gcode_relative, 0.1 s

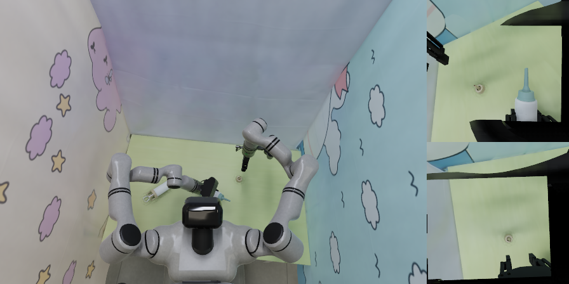R 377 -188 207, 0 0 -100, -98 20 0, 42. L 265 -47 98, 5 -49 -87, -89 37 -26, 42. Camera -95 -13 1316, 47 -2 -88, -1 -100 2

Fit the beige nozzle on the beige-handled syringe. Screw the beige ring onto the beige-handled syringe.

T1 G91 G1 X-0.1 Y0.0 Z-13.3 A0.0 B-0.1 C4.2 S41.9
T2 G91 G1 X-5.7 Y0.6 Z-5.4 A3.4 B-0.4 C-2.1 S0.0
